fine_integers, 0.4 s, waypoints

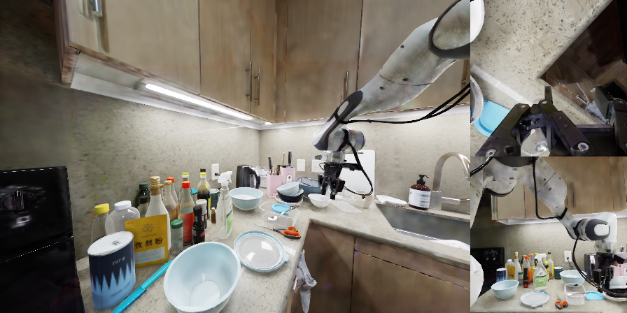R 535 -229 145, 4 11 -99, -92 39 1, 55. Camera 176 480 391, 89 -46 -7, -46 -89 0
53532,-22913,14507,-16800,25400,1059,5524

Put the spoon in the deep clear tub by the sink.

60882,-13596,14382,-16020,24840,1722,5493
